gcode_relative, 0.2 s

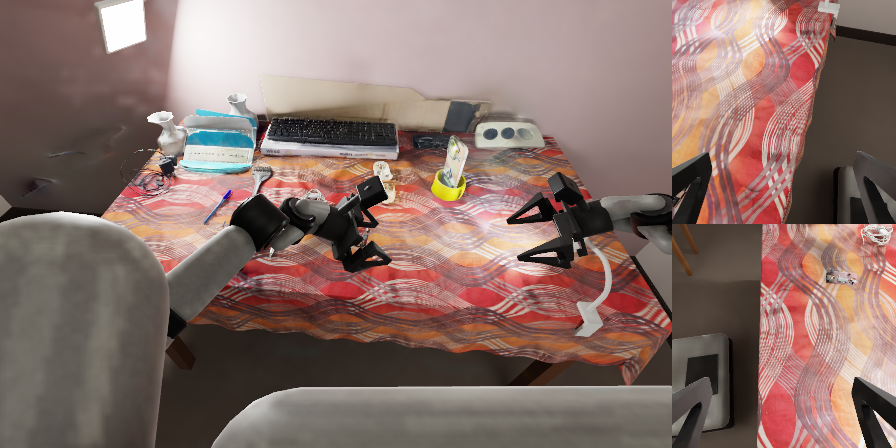R 476 -287 200, 13 81 -57, 99 -15 0, 89. L 471 -23 198, 13 -80 -58, -99 -16 0, 89. Base. Camera 66 58 667, 69 0 -72, 0 -100 0

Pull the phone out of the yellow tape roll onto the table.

T1 G91 G1 X0.0 Y0.0 Z0.0 A0.0 B0.0 C0.0 S89.1
M100 (base) 8.5 -4.3 0.1
